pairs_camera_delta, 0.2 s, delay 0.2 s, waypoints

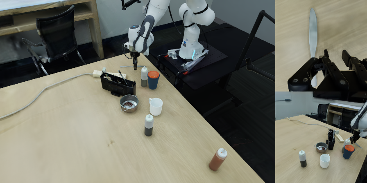R -18 -194 1524, 1 72 70, 3 70 -71, 38. Camera 964, 0 -71 -70

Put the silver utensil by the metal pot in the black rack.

position x=-40 y=-21 z=+7 rotation rx=+0.4 ry=+3.1 rz=-3.1 grip=+1
